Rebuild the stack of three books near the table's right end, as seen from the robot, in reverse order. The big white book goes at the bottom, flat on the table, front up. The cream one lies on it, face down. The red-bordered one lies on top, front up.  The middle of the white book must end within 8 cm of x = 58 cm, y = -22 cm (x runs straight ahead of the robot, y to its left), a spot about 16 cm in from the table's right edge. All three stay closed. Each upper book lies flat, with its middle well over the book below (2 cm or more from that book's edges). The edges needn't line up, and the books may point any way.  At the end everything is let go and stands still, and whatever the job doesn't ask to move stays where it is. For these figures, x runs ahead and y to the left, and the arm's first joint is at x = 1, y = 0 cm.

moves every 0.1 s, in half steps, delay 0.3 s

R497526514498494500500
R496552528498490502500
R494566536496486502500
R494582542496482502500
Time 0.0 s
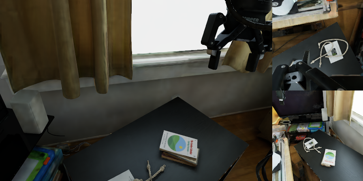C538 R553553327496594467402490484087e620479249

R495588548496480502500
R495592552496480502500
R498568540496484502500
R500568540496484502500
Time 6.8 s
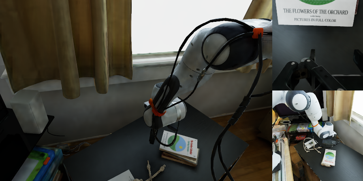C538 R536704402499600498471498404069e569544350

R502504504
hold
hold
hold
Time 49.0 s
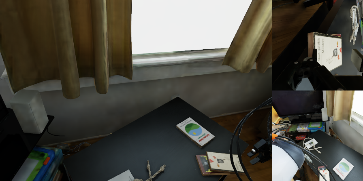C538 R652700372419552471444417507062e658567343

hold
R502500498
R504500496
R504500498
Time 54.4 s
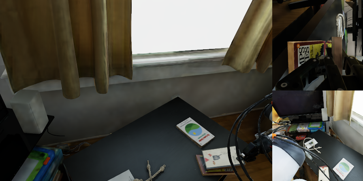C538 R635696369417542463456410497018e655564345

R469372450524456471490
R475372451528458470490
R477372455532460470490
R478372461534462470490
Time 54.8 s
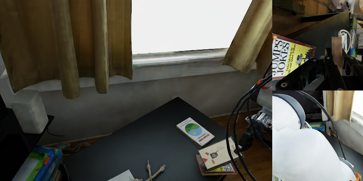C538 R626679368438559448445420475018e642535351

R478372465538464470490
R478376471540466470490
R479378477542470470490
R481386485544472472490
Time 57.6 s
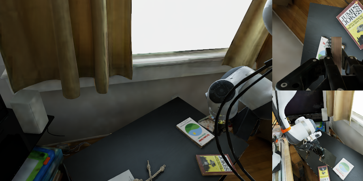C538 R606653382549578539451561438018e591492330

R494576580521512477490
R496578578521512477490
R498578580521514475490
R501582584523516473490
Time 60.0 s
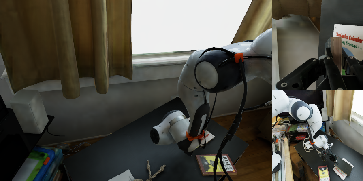C538 R602699414581539544472591470018e569560351

R504504508500504492490
R504504508500504492490
R504504506500504492490
R504504506502502492490
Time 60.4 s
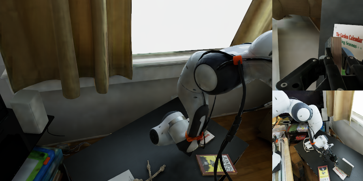C538 R603700414581538544473592471018e569561351

R502502506502500494490
R502502506
R502500506
R502498506
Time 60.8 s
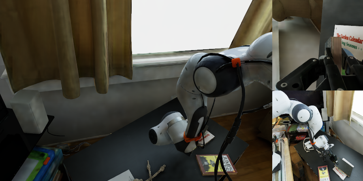C538 R603700414583536543475592471018e568563350

R502496504
R500496502
hold
hold
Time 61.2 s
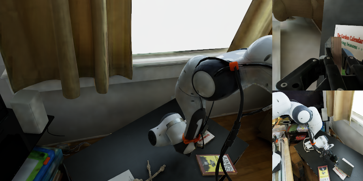C538 R603701415583534543477593471018e568565350

hold
R500506500494500506530
R500514500490500509530
R500530498479500519529
R500544496469502526521
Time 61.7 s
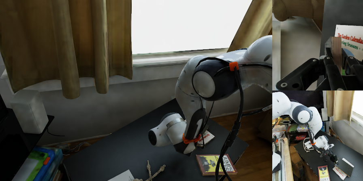C538 R603701415583534543477593471018e568565350

R504544494467502528512
R506540494469504528500
R495526482477504519500
R484514473485502513500
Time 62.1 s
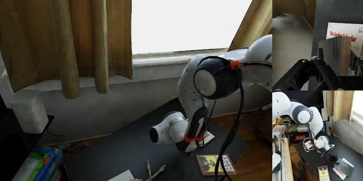C538 R602705415580544541471588463046e570564351

R468502458490502507500
R457496444494500504500
R478468425490494509500
R507438411489488513500
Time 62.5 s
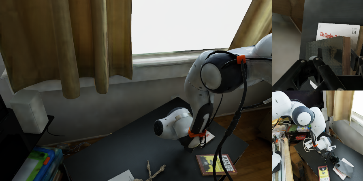C538 R602710415576554535463581455047e575562354

R534406398485482519500
R552382389481478523500
R547400407485486519500
R547392399481486521500
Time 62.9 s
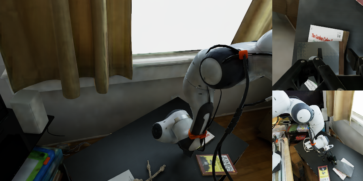C538 R599708407573558536463578450047e574557353

R544388395479482523500
R548378389475478527500
R537400410481486521500
R539392410479486523500
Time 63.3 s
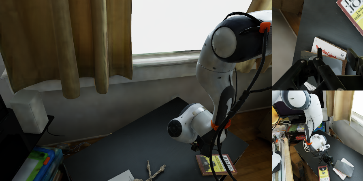C538 R607695395564567537463569438047e578535353

R537384412475484525500
R543372407467480528500
R553356409461480528500
R555346415457480528500
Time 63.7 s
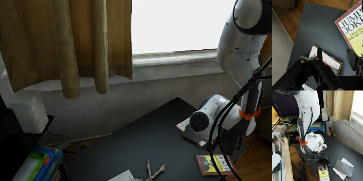C538 R614682384554577534463558427047e585517348

R537380440471484522505
R529394450473488520505e571400416
R512426461481492515500
R510436463477492513500
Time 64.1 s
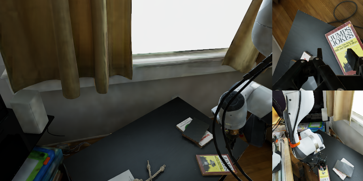C538 R623665374541589521463537415048e595501341

R514438467479492513500
R524426471469494516500
R531414472461494520500
R533414476453500525500e576428390
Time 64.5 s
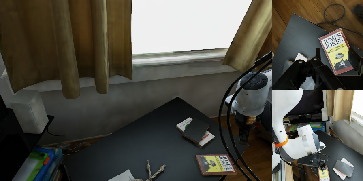C538 R626656370535593512463525410052e602492332

R539412476445502527500e574436398
R545420477438508529500e568454426
R541430480432514534500e560476457
R529452488432520538500e554502497
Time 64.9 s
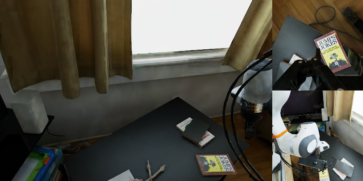C538 R630649371530595501461513409052e607486326

R516474505436526542500e550530537
R505508522444528539505
R504540530452530533505
R504576528457532528500
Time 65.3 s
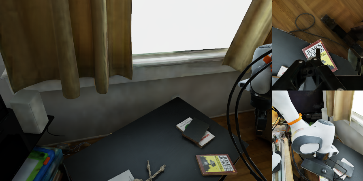C538 R637641369517594471452482414052e614485323

R503594526459534526500
R503606524463536526500
R503610524465538526500
R501586520475528519500
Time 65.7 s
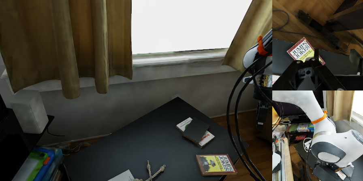C538 R638646372497587451442459429057e621494334

R501584518479528521500
R497584514479530521500
R495572512481528519500
R498580508483530521500
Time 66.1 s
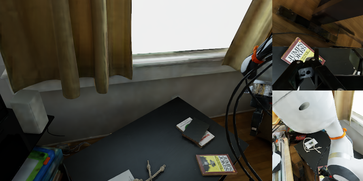C538 R639659374482580443437446444057e628509345

R498588506483532521500
R496588504485530521500
R496594500485532523500
R494596500485532523500
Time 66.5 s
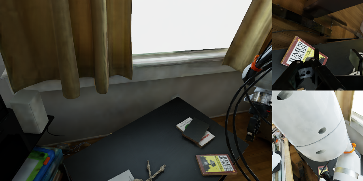C538 R640671375466573441434437459057e635524351

R494598498487534523500
R496600498487532523500
R496602496489532523500
R496598496489532523500
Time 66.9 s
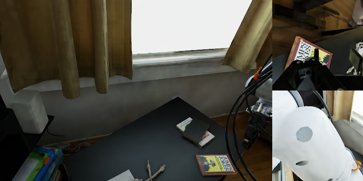C538 R640685373452567444434430473057e643540352

R494578498491526519500
R494566500493524516500
R492554502495520514500
R492546504495518514500
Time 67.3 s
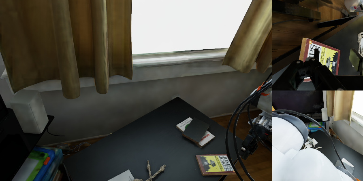C538 R641699371439561449437424485057e649556350

R492538502495516512500
R492532500495514512500
R492526500495514510500
R492520500495512510500
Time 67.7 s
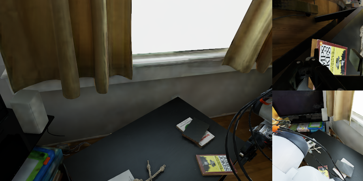C538 R641707371433557454440421490057e652567347

R492518500495512510500
R490516501494512508500
R490516499494512508500
R490512499492510508500
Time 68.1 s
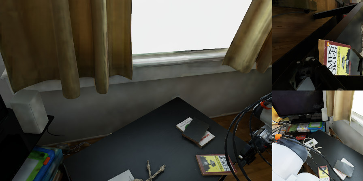C538 R642711370430556456441419492057e653573345

R490504501492508506500
R492500500494508506500
R492496502494508504500
R490494501494506506500
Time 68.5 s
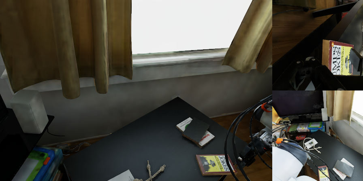C538 R642714370428554457443418493057e654577344

R490494501494506506500
R494496498494506504500
R498500496
R500502496
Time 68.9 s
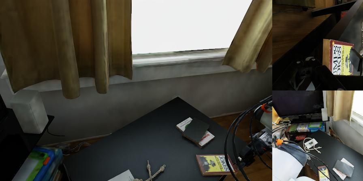C538 R641713370426553458444418495057e654578343

hold
hold
hold
hold
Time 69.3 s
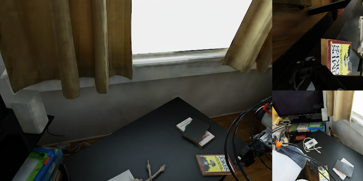C538 R640713370424551459445417498057e655579342

R502498496
hold
hold
hold
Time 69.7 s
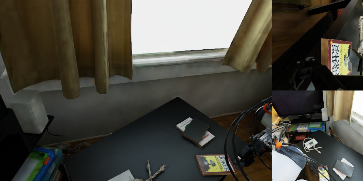C538 R640713370425551459445417498057e654580342

hold
R489506491
R481516483502502500500
R469524476
R460532472
R457534476
R459532480
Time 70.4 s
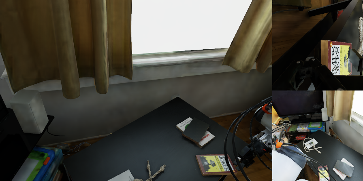C538 R639714369425551458445417498057e654580342

R469526486
R477520491506502498500
R482500497506502504500
R480480501505504512500
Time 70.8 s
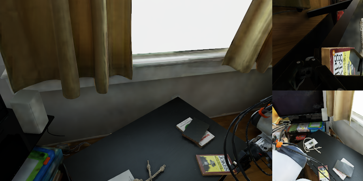C538 R633718365425550458445417499057e654580342

R482462503505504516500
R482444501505504522500
R484430503505504524500
R484420503505504526500
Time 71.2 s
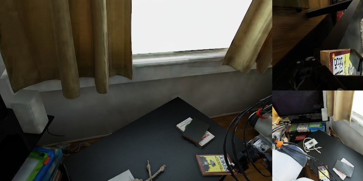C538 R631717364424549457446416499057e654580342

R482426503505504526500
R482434501505504526500
R484454501505506520460
R488470501505506514460e504486502
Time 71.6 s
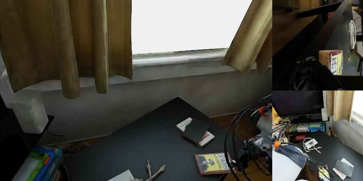C538 R629711364420542457454411500057e655578342

R490480501507504510460e502486504
R492484502506504508460
R494488500504504506464
R494488500504504506474
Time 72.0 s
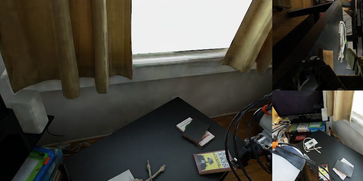C538 R628705364417536457460408500035e656577341

R498490498504502504482
R500492498502500502483
R502494500502500500483
R500496500
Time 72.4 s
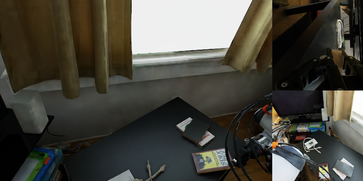C538 R627704365415534459463407499017e656577341

hold
hold
hold
R498492508
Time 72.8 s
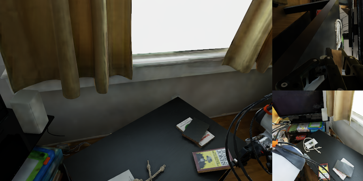C538 R627703364415534460463407499017e657576342

R495480516
R497480516
R497484514
R498492508
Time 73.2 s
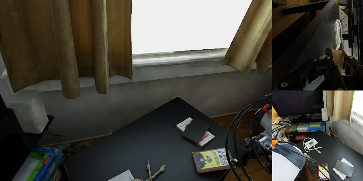C538 R627702365415534459463407499017e656574342

R498498504
R498502502
R498504502
R498504504
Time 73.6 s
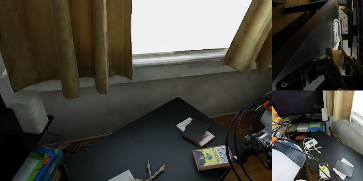C538 R627700366416534459463407498017e656572343

R500502504
R500500504
R498500504
R498500504
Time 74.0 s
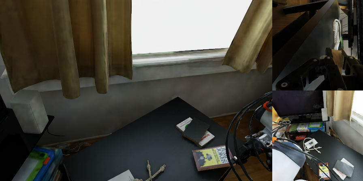C538 R627700366416535459463407498017e656572343

R498500504
hold
hold
hold
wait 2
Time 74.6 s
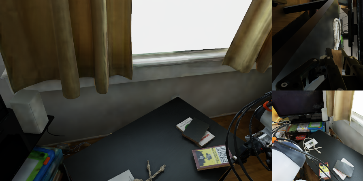C538 R626700366415535459463407498017e656572343

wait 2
R496500504e498502502
R487496517500506500490e494496504
R474490535500516502490e491490511
R459484558500526502490e483482517
R448476575500532502490e475470525
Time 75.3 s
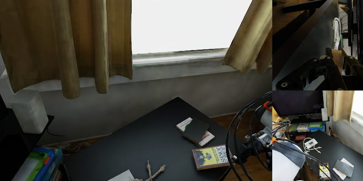C538 R626700367415534460463407499017e656572343

R443470587498538500490e468458532
R445466597498542498490e462448538
R451464601496544496490e458442540
R462462602496546494490e456438538
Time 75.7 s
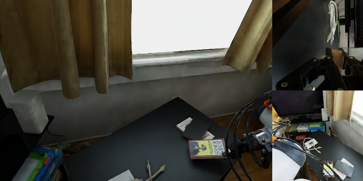C538 R620698377409532474466406503017e655571344

R471464598496548494490e456436536
R483466591494546492490e458436532
R492470579494544492490e459440528
R500474564494538492490e463446524
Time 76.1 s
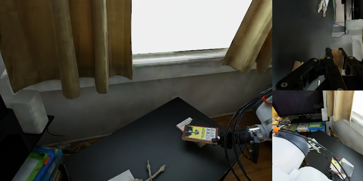C538 R611693397405531502470406514017e650566349

R503478548496530492490e469452520
R504484530496520494490e475462515
R505488512498510494490e481472511
R504492502498504494490
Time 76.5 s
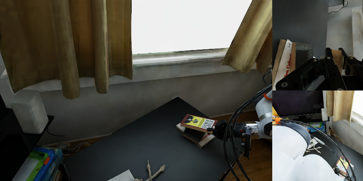C538 R610690410408532522473406522017e646560352

R504496496
R502496496
R502496498
R502496498
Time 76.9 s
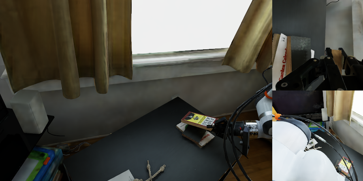C538 R610689412409532527474407525017e645558353

R500496498
hold
hold
hold
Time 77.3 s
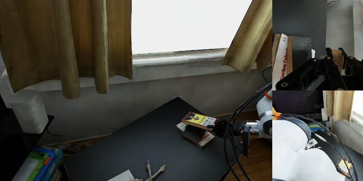C538 R610689412410534527473407525017e644557353

hold
R504502500
R502502500
hold
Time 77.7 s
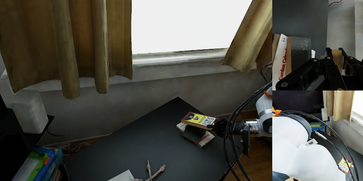C538 R610688411410535525471408526017e643556354

hold
hold
R500522502
R502544502
